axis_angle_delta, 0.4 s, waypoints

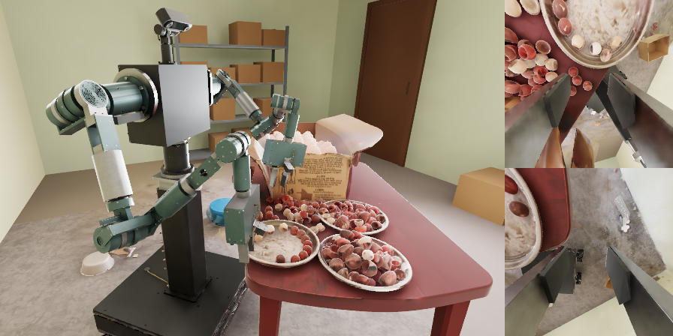R 456 -376 139, 6 -1 -100, 10 -99 2, 39. L 436 -8 175, -15 -16 -98, -63 -74 21, 40. Camera 672 -925 578, -32 88 -34, 94 34 0

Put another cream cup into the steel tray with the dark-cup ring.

right position: 5.1 15.0 -0.1; rotation: 0.16 -0.15 0.98 18.9; gripper: 3.8
left position: 3.9 9.9 10.8; rotation: 0.45 -0.55 -0.71 15.2; gripper: 4.0
